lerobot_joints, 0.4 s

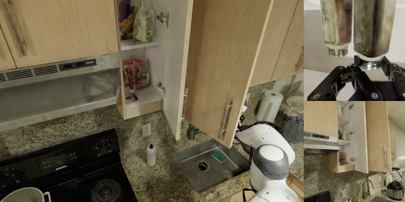R joints 96 -81 -94 -68 -142 181 62, 741 -488 721, 96 -27 0, 27 96 -1, 45. Camera -134 267 1282, 75 -36 -55, -44 -90 0
{"j1.pos": 96.1, "j2.pos": -81.4, "j3.pos": -93.7, "j4.pos": -67.6, "j5.pos": -141.5, "j6.pos": 180.8, "j7.pos": 62.2, "grip.pos": 51}

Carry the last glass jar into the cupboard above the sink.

{"j1.pos": 99.5, "j2.pos": -84.4, "j3.pos": -91.5, "j4.pos": -64.5, "j5.pos": -143.3, "j6.pos": 180.0, "j7.pos": 61.1, "grip.pos": 5}
